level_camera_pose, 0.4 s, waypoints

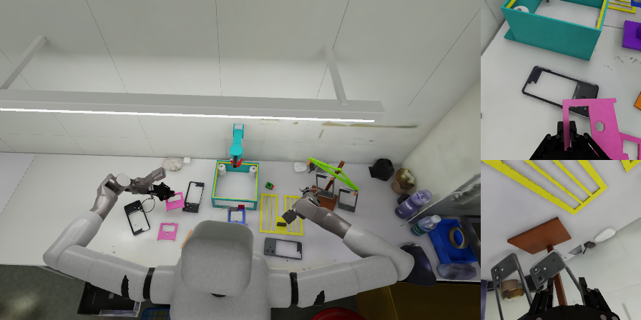R 352 1081 558, 39 73 56, -63 -23 74, 37. L -313 1136 584, 69 70 17, 26 -2 -97, 8. Camera 1235, 1 82 57, 100 -1 0
R588770390539573556437477574037 L422784396569570517526498403008

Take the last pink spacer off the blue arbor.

R577770390529582549447471580037 L407793401568570522531499405000
